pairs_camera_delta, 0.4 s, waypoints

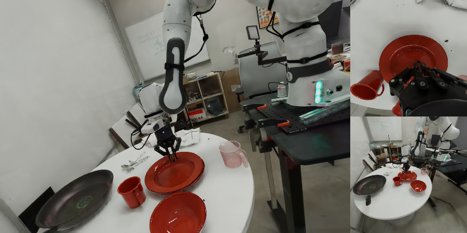R -8 191 761, 32 92 22, 94 -34 9, 11. Camera 455, -31 -90 -30

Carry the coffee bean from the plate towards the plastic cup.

position x=+111 y=-98 z=-73 rotation rx=+4.9 ry=+5.7 rz=+2.2 grip=-10
